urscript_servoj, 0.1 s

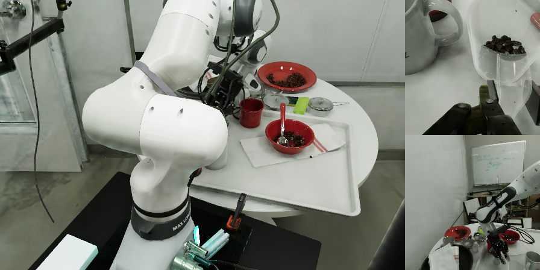R joints 6 58 -4 -78 23 93 19, 531 115 71, -64 31 -70, 44 90 -1, 27. Camera -423 -278 812, 72 32 -62, 40 -91 0
servoj([0.0979, 1.0192, -0.0690, -1.3568, 0.4080, 1.6251, 0.3294])
rq_move(172)

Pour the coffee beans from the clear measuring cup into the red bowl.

servoj([0.1073, 0.9781, -0.0724, -1.4255, 0.4055, 1.6679, 0.3080])
rq_move(255)
